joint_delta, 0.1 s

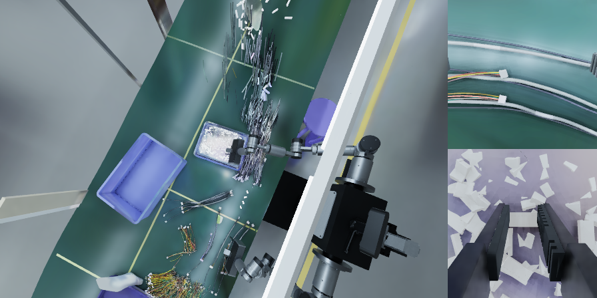R joints 153 -105 -89 -40 -8 79 1, 622 -140 56, 42 7 -91, 17 -99 0, 19. L joints -110 -85 107 -132 -7 134 -23, 392 401 124, 28 2 -96, 2 -100 -1, 92. Camera 573 20 1331, 6 -13 -99, -92 -39 0

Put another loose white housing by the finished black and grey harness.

R506499500486500519499481
